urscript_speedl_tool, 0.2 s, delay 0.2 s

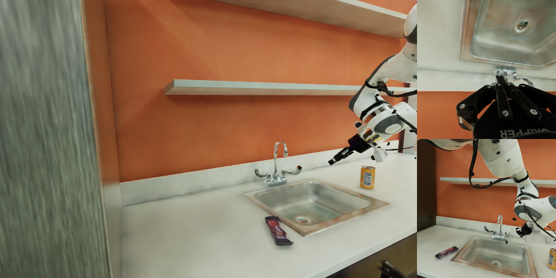R 567 257 924, -49 70 51, -74 -2 -68, 0. Camera 398, 0 14 99, 100 3 0

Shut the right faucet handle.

speedl(in_tool([-0.064, 0.092, 0.073, 0.02, 0.02, 0.01]), a=5)
rq_move(255)
